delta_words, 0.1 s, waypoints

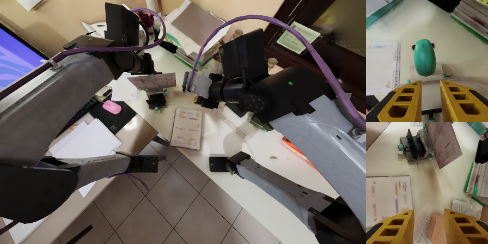R 53 330 212, -47 76 45, 22 -40 89, 31. L -159 345 354, -3 74 67, 100 1 4, 19. Camera 561, 0 96 29, 100 0 0

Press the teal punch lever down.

R tipaway 0 close 1 L left 9 down 14 away 49 cw 1 tipright 1 close 1
